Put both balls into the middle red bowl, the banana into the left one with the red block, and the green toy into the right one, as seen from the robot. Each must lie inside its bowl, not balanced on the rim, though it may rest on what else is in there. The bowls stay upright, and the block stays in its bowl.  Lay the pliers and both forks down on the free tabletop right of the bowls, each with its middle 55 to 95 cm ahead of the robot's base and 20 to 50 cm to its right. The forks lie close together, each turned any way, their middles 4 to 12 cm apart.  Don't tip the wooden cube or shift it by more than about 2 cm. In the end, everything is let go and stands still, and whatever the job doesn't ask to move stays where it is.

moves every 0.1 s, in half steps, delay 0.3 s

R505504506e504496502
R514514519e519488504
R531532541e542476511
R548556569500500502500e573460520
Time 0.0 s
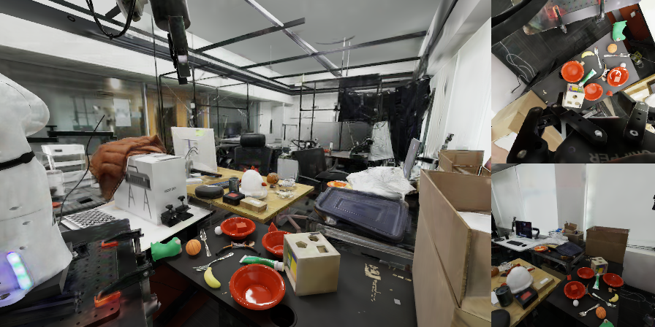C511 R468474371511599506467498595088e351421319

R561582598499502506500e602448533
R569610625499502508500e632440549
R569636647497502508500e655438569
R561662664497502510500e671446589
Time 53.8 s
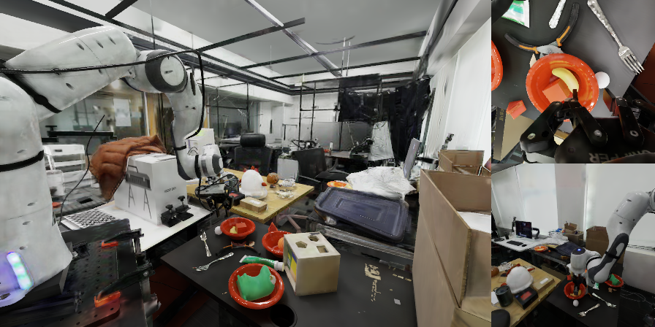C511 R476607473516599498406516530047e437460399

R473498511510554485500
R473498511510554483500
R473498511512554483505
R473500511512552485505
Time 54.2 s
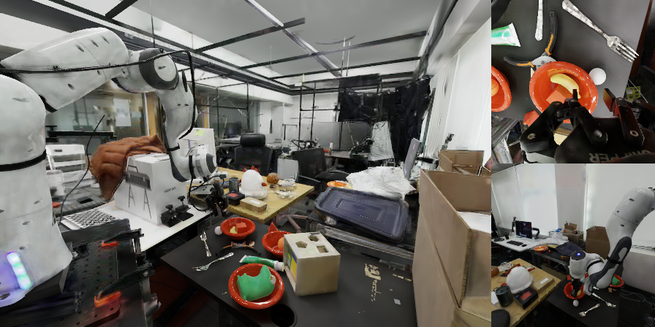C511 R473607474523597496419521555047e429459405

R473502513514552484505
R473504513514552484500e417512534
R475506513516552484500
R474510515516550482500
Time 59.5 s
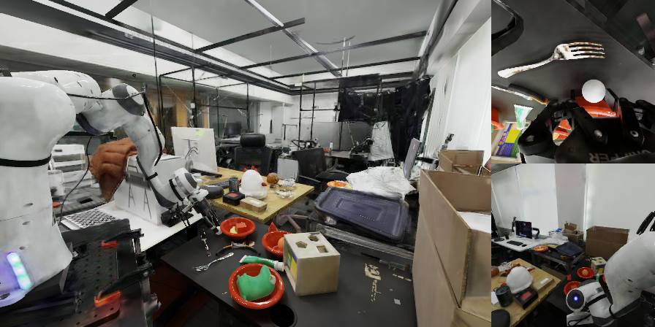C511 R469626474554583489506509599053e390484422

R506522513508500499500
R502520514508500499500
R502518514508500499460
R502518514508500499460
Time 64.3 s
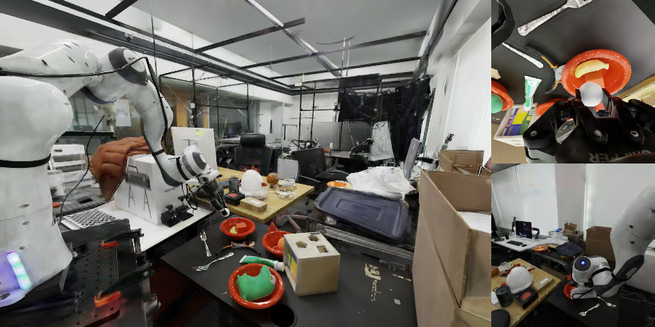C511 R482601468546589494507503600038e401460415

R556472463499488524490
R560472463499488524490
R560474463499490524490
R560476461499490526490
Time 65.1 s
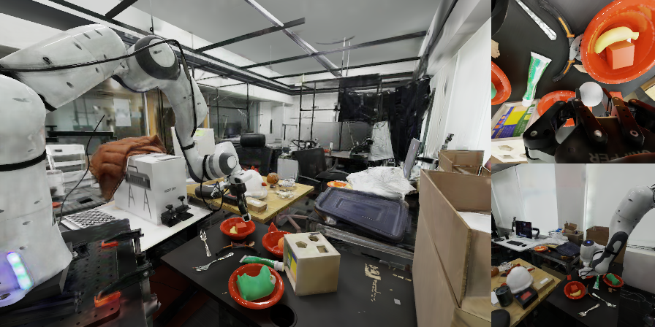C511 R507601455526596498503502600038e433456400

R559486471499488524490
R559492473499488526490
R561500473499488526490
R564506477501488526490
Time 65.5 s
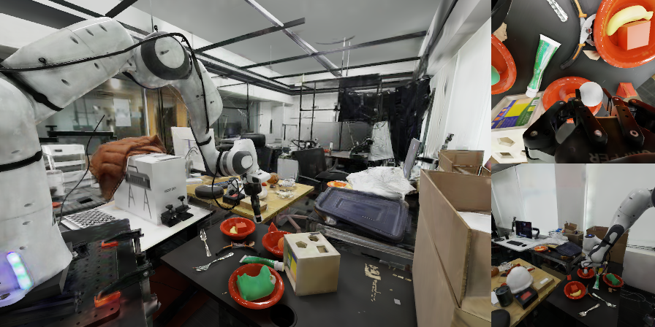C511 R519599448517599499501501600038e445457390

R549530486500488522490
R536554494500488518490
R511576507499488512490
R496588517499490508490
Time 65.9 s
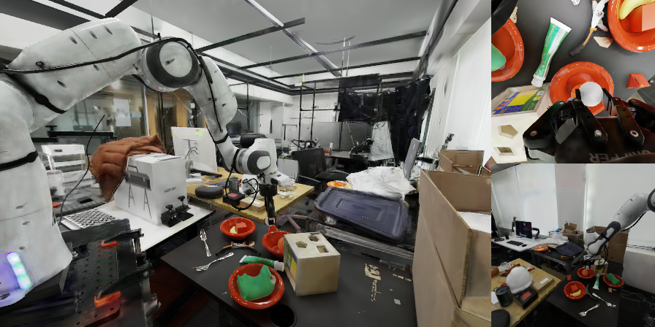C511 R530598442508600500500500600038e453462383

R486564522499490508490
R487552524499490506490
R490540521500490504490
R492524519498490502490
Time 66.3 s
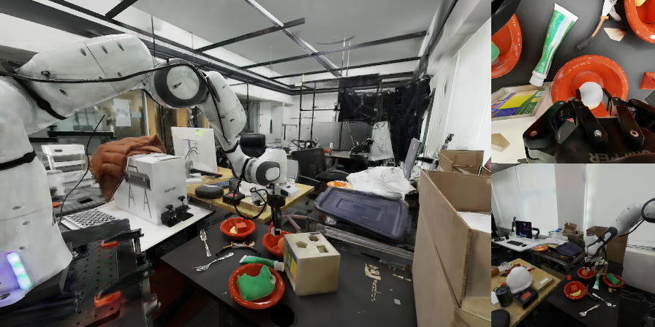C511 R535610438502600500499500600038e458474381

R492522519498490502490
R492520519498490502490
R490512517498490502490
R488512517498490502490
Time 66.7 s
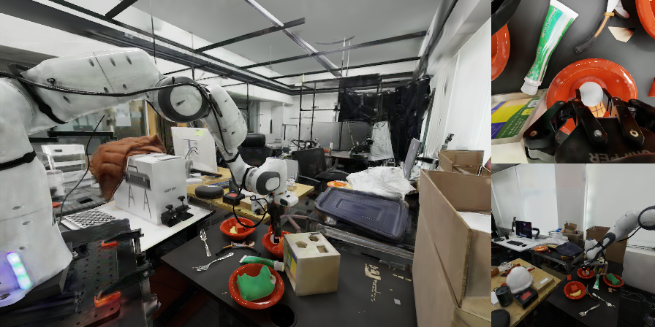C511 R535617439501600500499500600038e459481382

R488510517498490502490
R488508517498490502490
R490506517498490502490
R490506515498490502490
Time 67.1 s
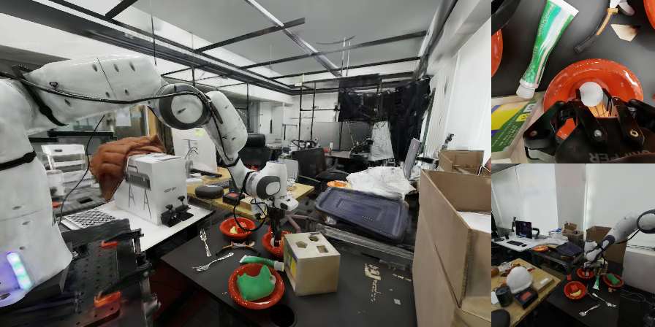C511 R536622439501600500499500600038e459485382

R490506515498490502490
R488506515498490502490
R488502515498490502490
R488496515498490502490
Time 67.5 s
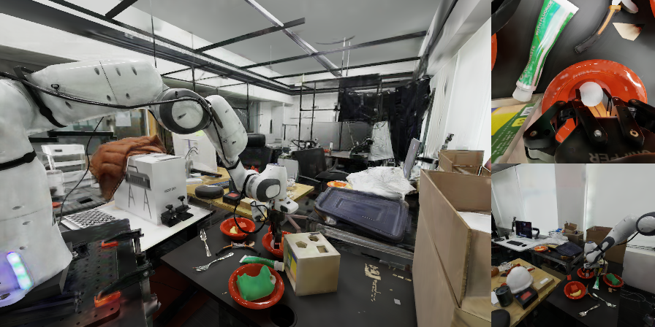C511 R536624439501600500499500600038e459488382

R488492517498490502490
R488488517498490502490
R488488517498490502516
R486488516498490502516
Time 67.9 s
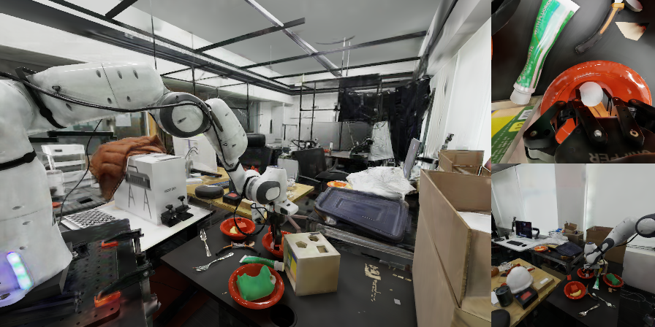C511 R536626439501600500499500600038e459490382

R487490512498492502516
R489490505498494502511
R494492497
R497492492
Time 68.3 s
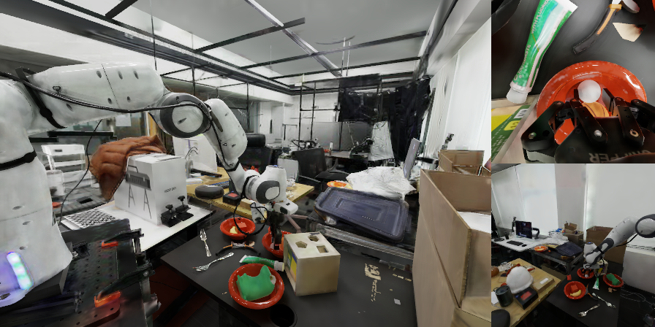C511 R535626441501600501497499600048e459490383

R501492490
R501492492
R499494494
R498496496
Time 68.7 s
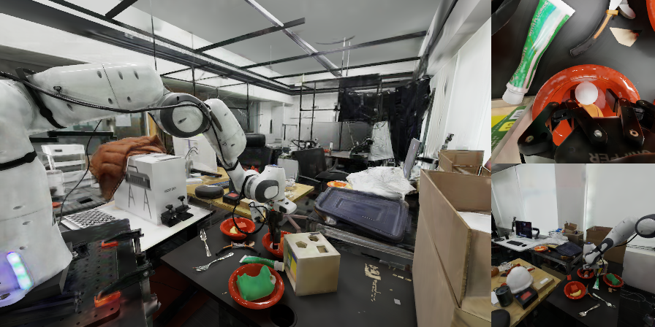C511 R534626442500600501494499600054e459490383

R496500496
R494502497
R496502496
hold
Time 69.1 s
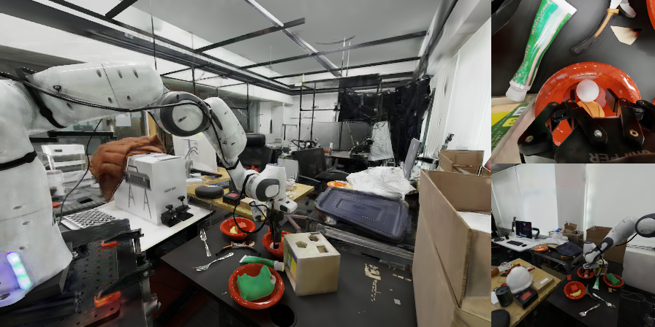C511 R535625441500600500494500600054e459489383

hold
hold
hold
hold
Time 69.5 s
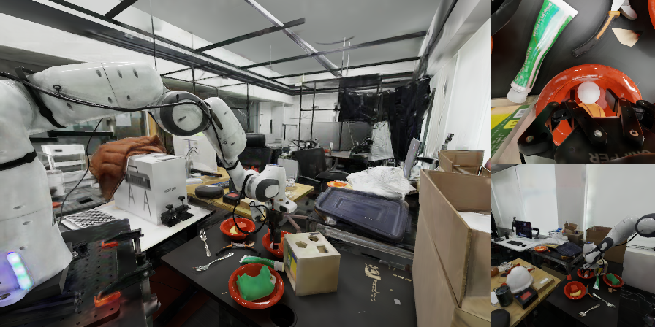C511 R534625441500600500494500600054e459489383

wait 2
R502482502
R502464502
R500438502
R496416500500504500500
R480408500500512500500
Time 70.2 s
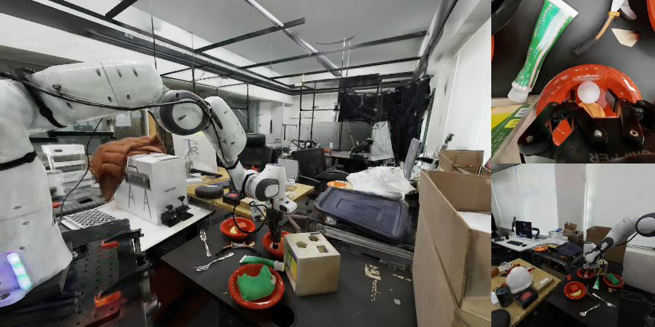C511 R534624441500600500494500600054e459488383

R464406498498520502500
R437432499498534502495
R418458503498546502495
R406482507498552500494
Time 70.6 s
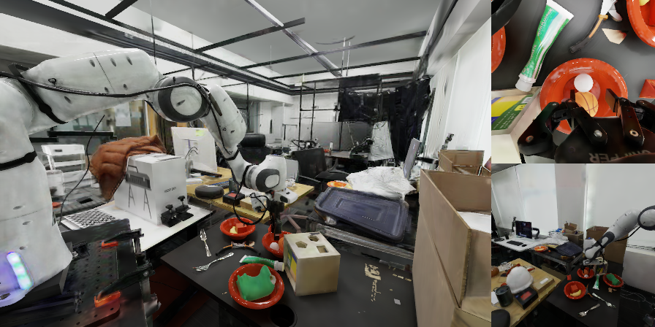C511 R535614442501600501496499600054e458479383

R406498507496554498500
R430502504498540498500
R444502504498536498500
R456500503500534498500
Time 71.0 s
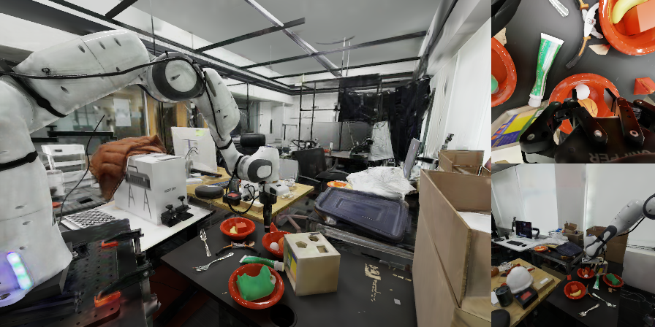C511 R525607443499600501517499599048e454468384

R462500504500532498500
R464500506500528496500
R475500509500520496500
R477500511500518498495
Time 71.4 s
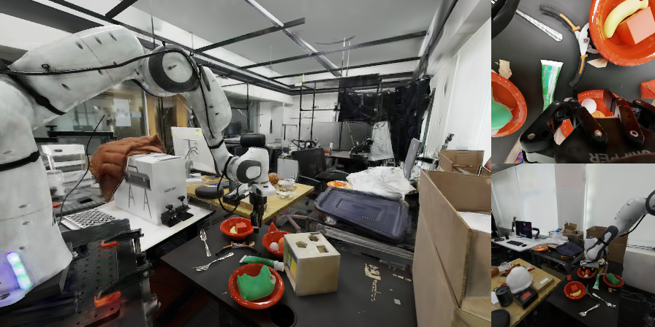C511 R516608443499600500534500594047e450464388

R481500512500516498495
R483502512500516498500
R483502512500516498500
R481504512500516498500
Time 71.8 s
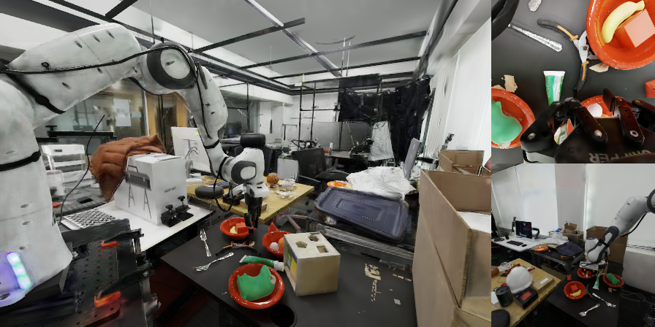C511 R511609443499600500543500590044e448462389

R483502514500512498500
R489502513500508496500
R493500513500506496500
R497498512
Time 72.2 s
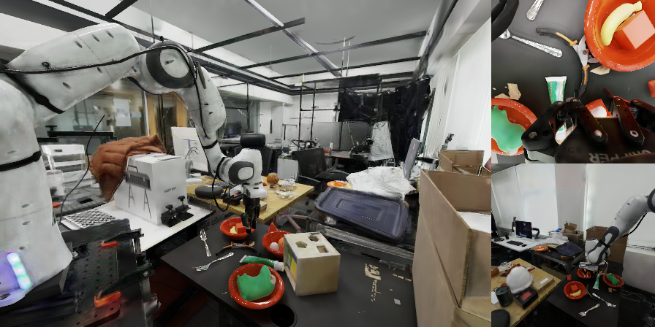C511 R509610443499600500549501587042e447461390

R499498512
R499498512
R499498512
R499498510
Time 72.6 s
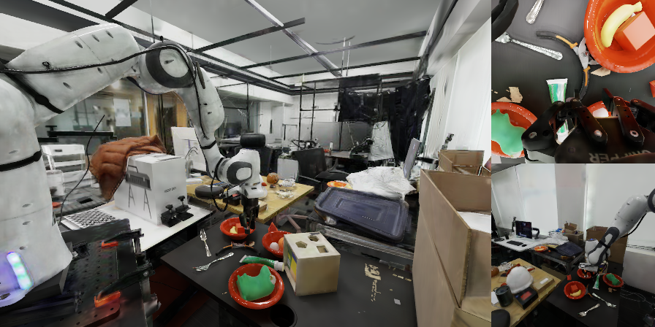C511 R508610443499600500551501586042e446461391

R499500508
R500500504
hold
hold
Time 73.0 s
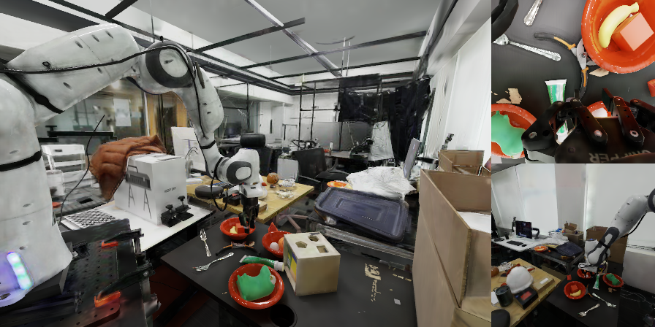C511 R508610444500600500552500586042e446461392

hold
hold
hold
hold
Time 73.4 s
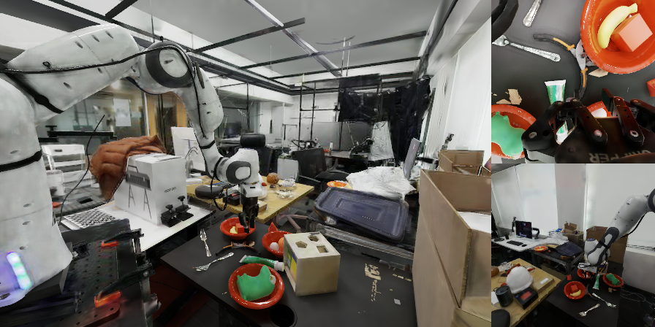C511 R508609445500600500552500585042e446461392

R502526502
R502550502
R504574502
R506590503
R511582507
R513576509
R515564510
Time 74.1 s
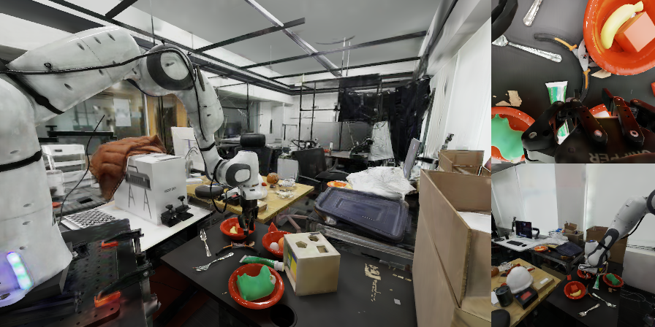C511 R507613444500600499552501585042e446463392

R515552510
R515546510
R513542509
R513536507
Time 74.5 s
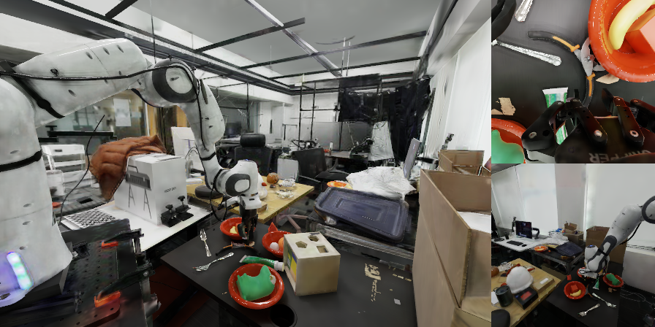C511 R507621444500600499552501586042e448470394

R511536507
R511536505
R511534505
R511534505
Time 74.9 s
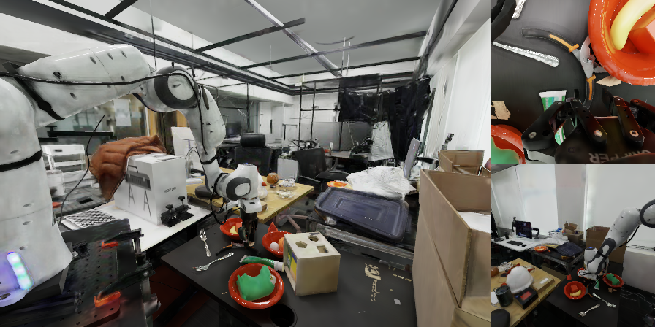C511 R507626444500600499552501586042e448474394

R511536505
R511530505
R511526505
R511522505
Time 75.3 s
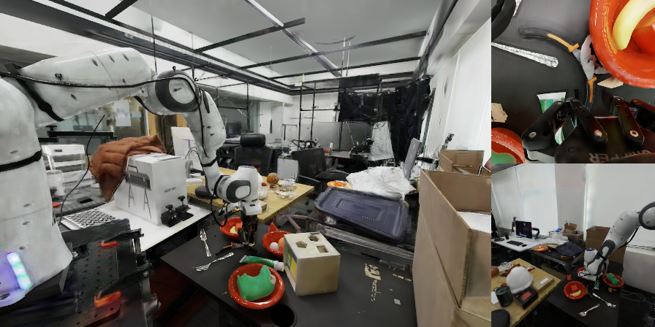C511 R507628444500600499552501586042e448476395

R511518505
R509518505
R508518503
R506518503502502502460
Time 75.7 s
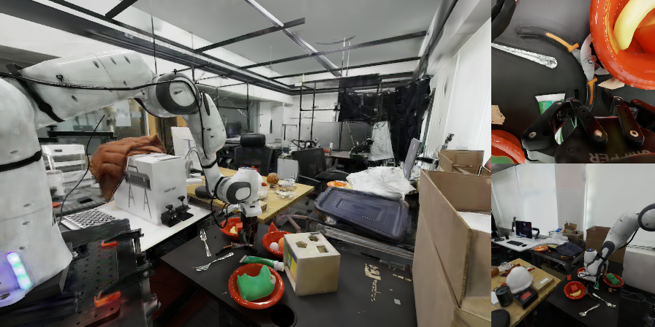C511 R507629444500600499552501586042e449478395

R504514502502500502460
R502508504502500502460
R498502504502500502470
R497496506500500502479
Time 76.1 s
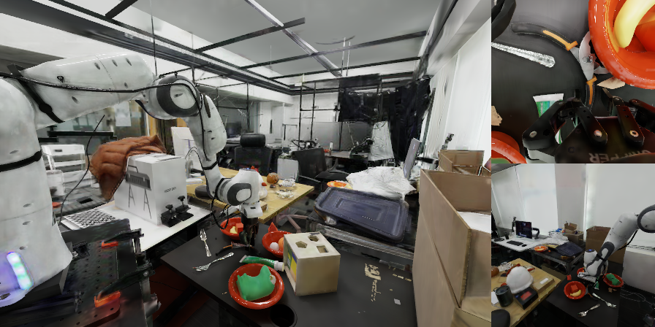C511 R508631444500600499552500585035e449479395

R496494504500498500486
R496494502500498500486
R496496498500498500486
R498496498
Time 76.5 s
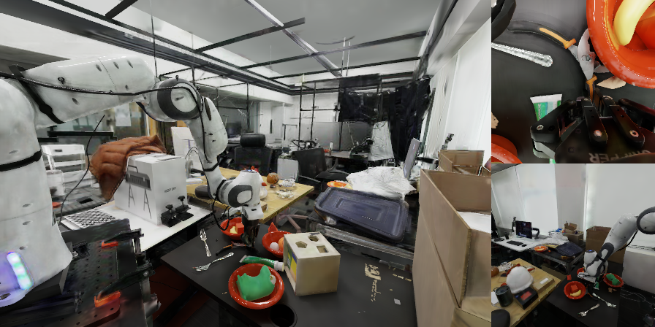C511 R509632445500600500553500585014e450481394

R500494496
R500496496
R500496496
R500496496
R500496496
R500496496
R500496496
R498496496
R498496498
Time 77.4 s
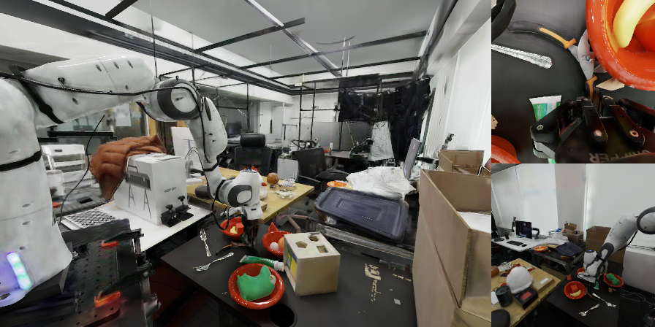C511 R509632445500600500552500585014e450481394

R498496498
R498496498
R498496498
R498496498
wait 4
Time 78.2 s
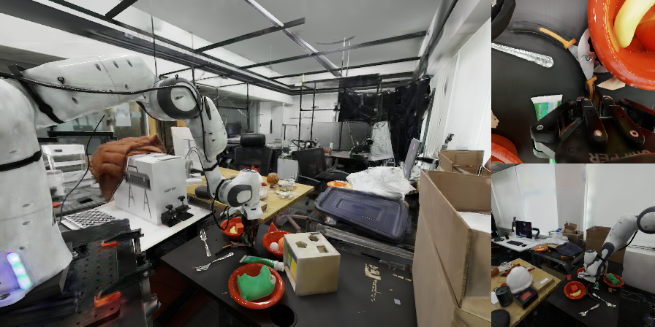C511 R508632445500600500552500586014e450480394

hold
R499488490
R496476478
R490464463
R488458449
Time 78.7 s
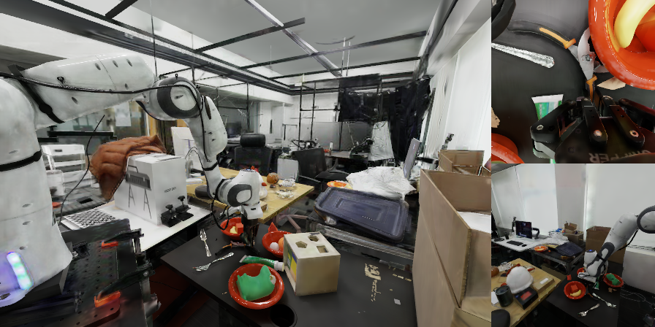C511 R508631444500600500552500586014e450479394

R486444447
R486432451
R488416465
R490402479
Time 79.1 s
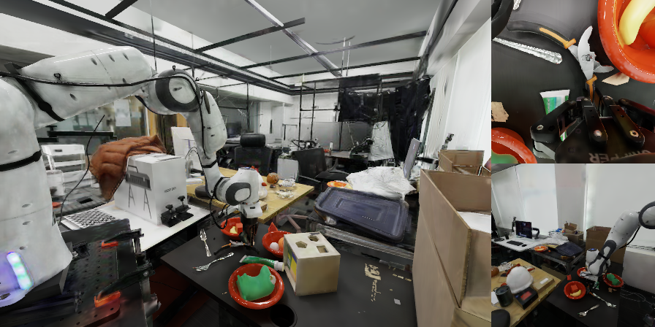C511 R507628440500600501552499586014e450474393

R491394489
R491390491
R491390489
R492392487496498504490
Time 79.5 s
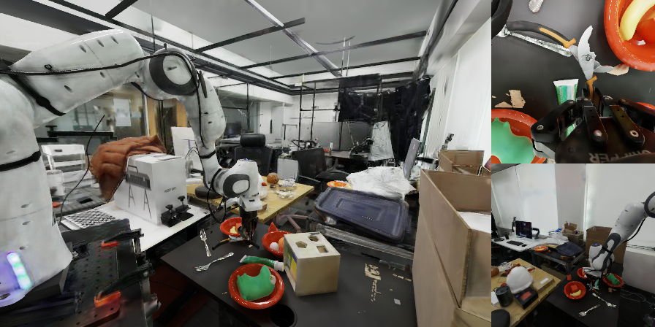C511 R507619436501600501552499586014e449465390

R500396480496488504490
R509400471496478502490
R522414459496466502490
R531428450496456502490
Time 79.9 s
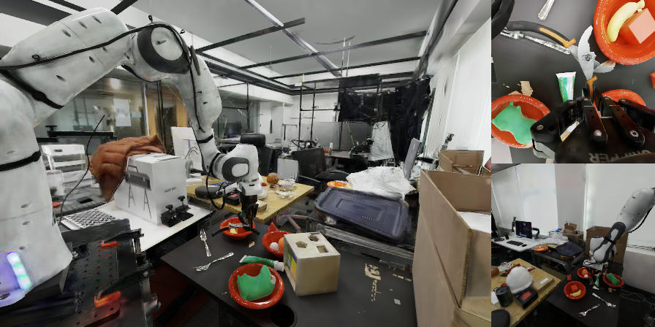C511 R507602436501600502551498586014e445452386

R538448447496450504490
R542464447498448504490
R542478449498446502490
R543488453498444502490
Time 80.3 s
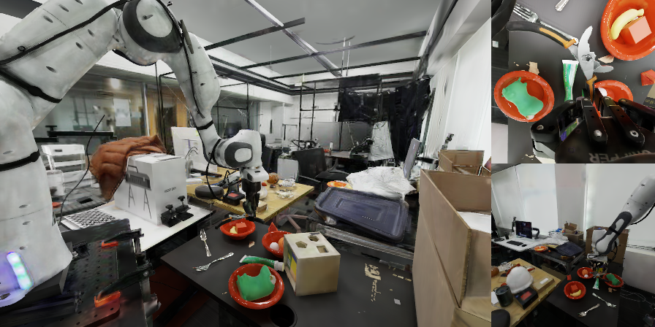C511 R511590431502600500535499594014e443443380

R543494455498444502490
R545496457498444502490
R550496458498444502490
R554498460498444502490
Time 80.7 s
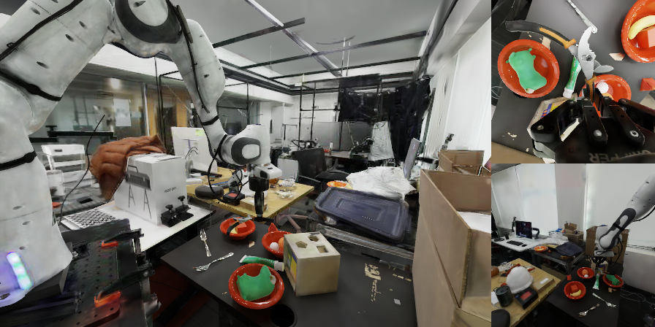C511 R518586422502600500508500600014e446441373

R558498461498444502490
R560500463498444502490
R562504463498444502490
R564508464498446502490
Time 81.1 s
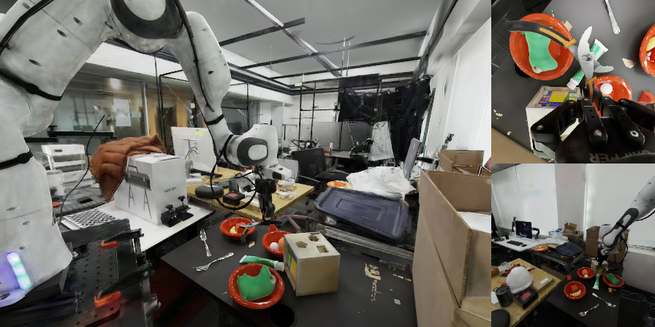C511 R523586414502600500478500598014e450441367

R566512464500446502490
R566514464500446502490
R568516464500444502490
R568514464498444502490
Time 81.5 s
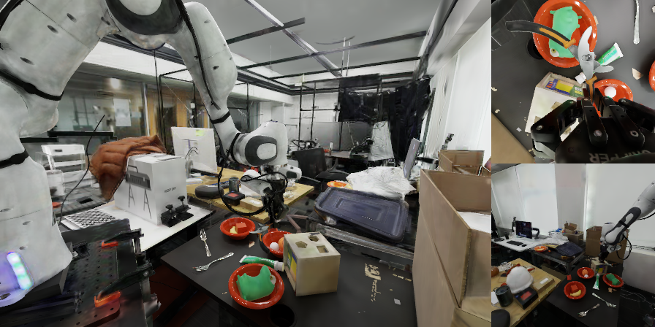C511 R529584407502600500454501589014e452442361

R570514464498444502490
R570512464500446502490
R570512464500446502490
R570514462500446502490
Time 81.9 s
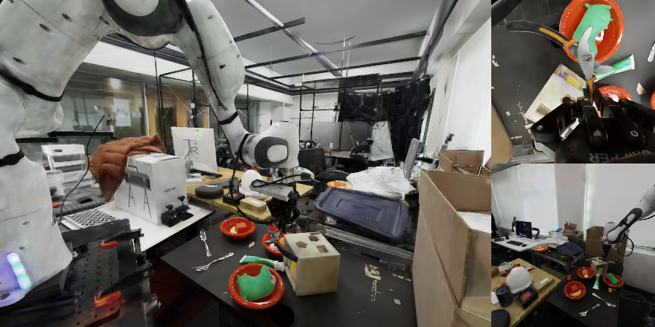C511 R536584399502600500428502569014e456444354

R570514462500446500490
R572514462500446500490
R572514462500446502490
R572514462500446502490
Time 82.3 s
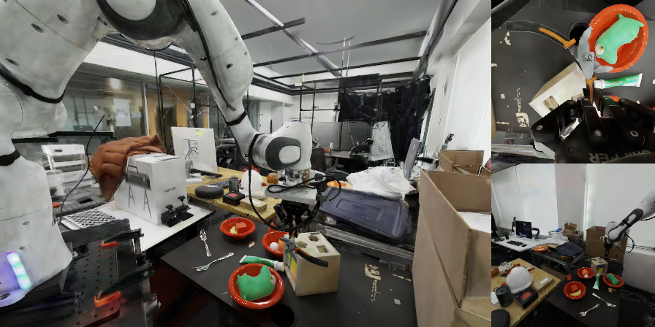C511 R543584392502600500411502546014e459447349

R572514460500446502490
R574514459500446500490
R574514459500446500490
R574514459500446500490
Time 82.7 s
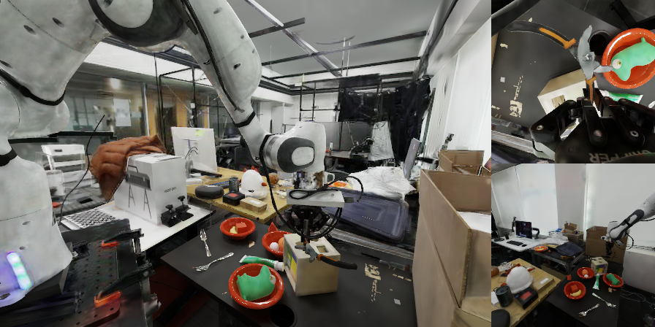C511 R550584384503600499402503518014e461451344

R572514458502446502490
R572514458502446502490
R573518455502448500490
R573522455500448500490
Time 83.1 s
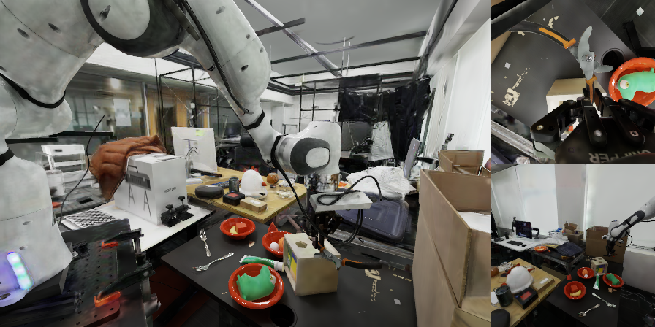C511 R557584377503600499401503489014e463455339

R573532455500448500490
R574542457500448500490
R568564462502452502490
R564582464502458502490
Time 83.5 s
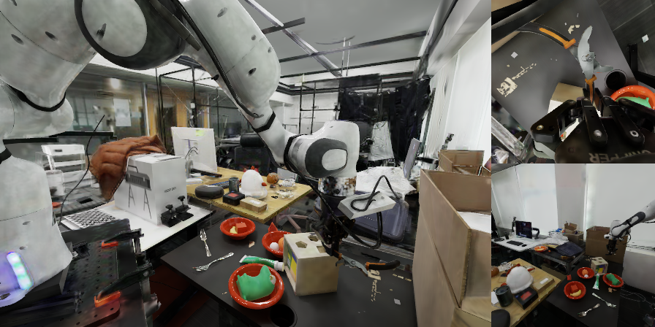C511 R565584370503600499408503460014e465461335

R553602474504472502490
R542614483504482500490
R533618492502492500490
R530618499
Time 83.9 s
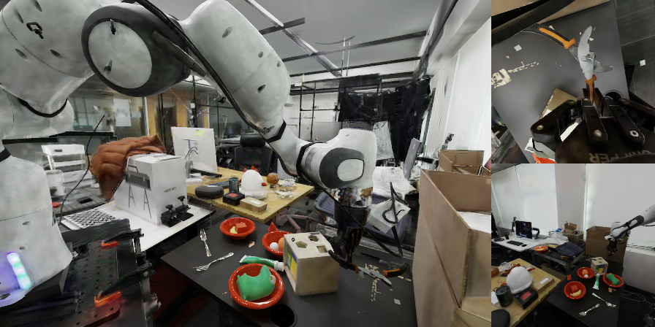C511 R571590364503600499422502438014e468470333

R531616505
R531614505
R530588501
R530582495499504494490
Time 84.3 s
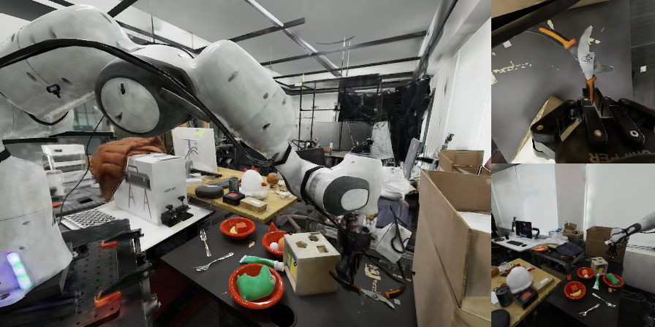C511 R572605362501600500426501433014e470483334

R529574493499504494490
R529560491497504494490
R525558493497504494490
R521554494
